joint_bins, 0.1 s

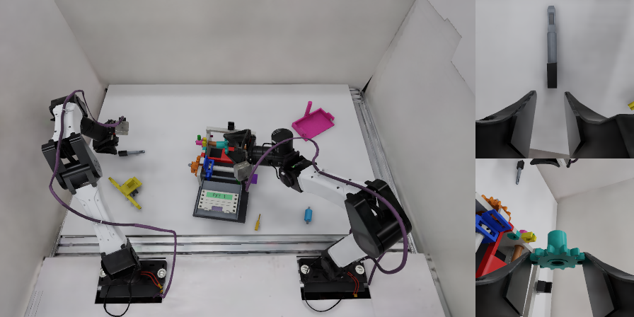R joints 31 87 47 29 -46 -78, 325 11 221, 21 97 -14, 37 6 93, 56. L joints 23 137 122 -81 31 107, 436 435 56, 12 -50 -86, -99 -16 -5, 34. Camera -170 -14 946, 53 -1 -85, -1 -100 0

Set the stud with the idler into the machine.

128 128 128 128 128 128 40 128 128 129 127 128 129 92
